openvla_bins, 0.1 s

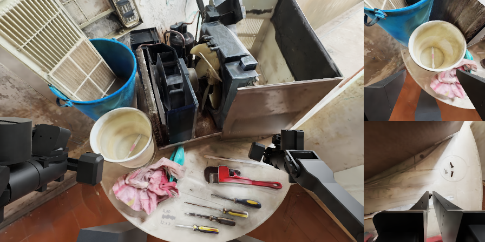R 339 134 687, 12 3 99, 94 31 -12, 4. L -253 83 446, 10 -10 99, 98 17 -9, 85. Camera 728, 0 -46 -89

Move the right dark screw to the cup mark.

144 125 132 134 132 142 0 128 128 128 128 128 128 255
